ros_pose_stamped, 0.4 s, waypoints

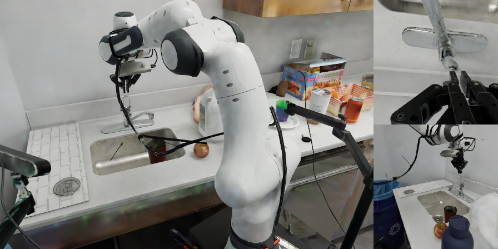R 759 6 210, 31 -3 -95, 13 99 1, 12. Camera -328 443 675, 71 -50 -49, -58 -82 -1
pose: {position: {x: 0.7591, y: 0.0059, z: 0.2098}, orientation: {x: 0.067, y: 0.986, z: -0.007, w: 0.156}}
gripper: {position: 0.0118}

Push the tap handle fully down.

pose: {position: {x: 0.7664, y: 0.0042, z: 0.1836}, orientation: {x: 0.067, y: 0.986, z: -0.007, w: 0.153}}
gripper: {position: 0.0117}
